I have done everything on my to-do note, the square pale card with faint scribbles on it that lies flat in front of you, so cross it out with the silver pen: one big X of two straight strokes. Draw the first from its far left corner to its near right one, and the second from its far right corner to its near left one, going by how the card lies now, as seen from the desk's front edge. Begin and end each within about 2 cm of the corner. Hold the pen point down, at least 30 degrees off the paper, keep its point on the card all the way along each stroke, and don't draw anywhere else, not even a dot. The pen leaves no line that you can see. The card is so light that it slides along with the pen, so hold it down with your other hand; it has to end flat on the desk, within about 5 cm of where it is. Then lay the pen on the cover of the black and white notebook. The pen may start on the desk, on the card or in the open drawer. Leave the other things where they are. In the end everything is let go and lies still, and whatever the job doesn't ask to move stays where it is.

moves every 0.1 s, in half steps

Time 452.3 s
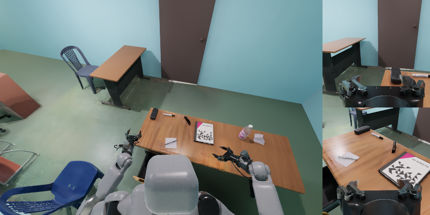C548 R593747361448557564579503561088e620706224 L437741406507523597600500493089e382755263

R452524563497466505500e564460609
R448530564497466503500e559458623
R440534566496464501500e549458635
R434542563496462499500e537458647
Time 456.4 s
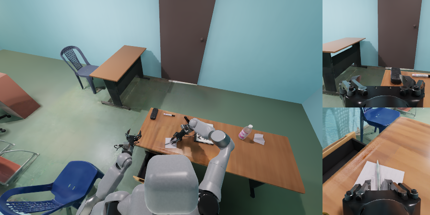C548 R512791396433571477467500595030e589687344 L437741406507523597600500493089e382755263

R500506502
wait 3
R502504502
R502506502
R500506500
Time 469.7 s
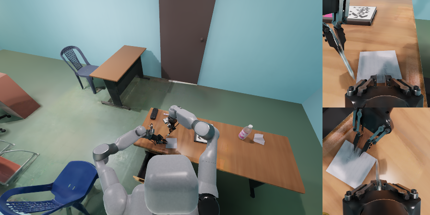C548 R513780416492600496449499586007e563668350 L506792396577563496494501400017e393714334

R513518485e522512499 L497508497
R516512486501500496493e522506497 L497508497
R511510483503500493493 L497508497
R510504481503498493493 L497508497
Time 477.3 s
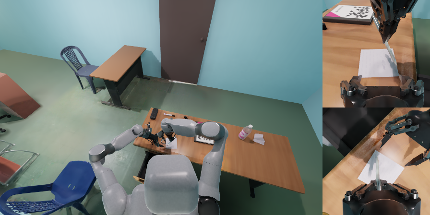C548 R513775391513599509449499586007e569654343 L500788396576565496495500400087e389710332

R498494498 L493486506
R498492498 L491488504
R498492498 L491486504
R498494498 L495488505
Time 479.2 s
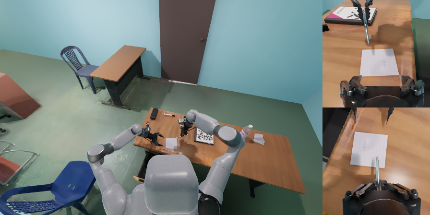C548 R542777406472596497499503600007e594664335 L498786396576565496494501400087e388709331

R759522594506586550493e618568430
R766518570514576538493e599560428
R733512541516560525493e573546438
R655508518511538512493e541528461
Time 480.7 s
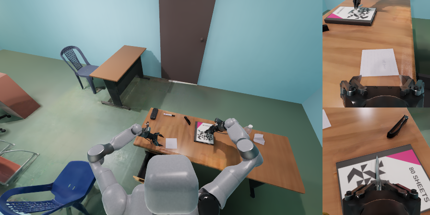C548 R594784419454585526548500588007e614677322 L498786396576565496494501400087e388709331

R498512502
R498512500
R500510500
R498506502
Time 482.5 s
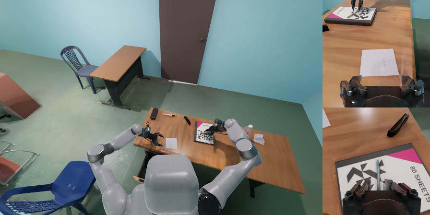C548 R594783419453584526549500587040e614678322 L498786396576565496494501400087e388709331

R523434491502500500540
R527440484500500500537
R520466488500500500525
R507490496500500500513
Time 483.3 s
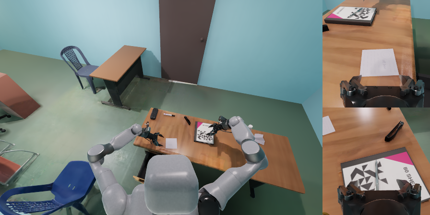C548 R598774417453584526549500587086e616673317 L498786396576565496494501400087e388709331

hold
hold
hold
hold
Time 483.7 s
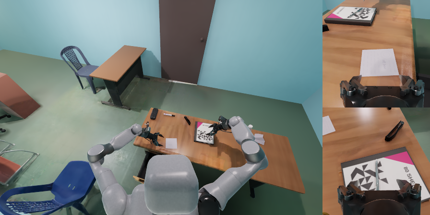C548 R598774417453584526549500587086e616673317 L498786396576565496494501400087e388709331

hold
hold
hold
hold
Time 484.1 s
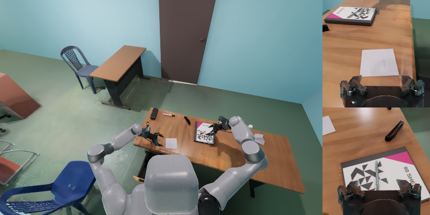C548 R598774417453584526549500587086e616673317 L498786396576565496494501400087e388709331

done
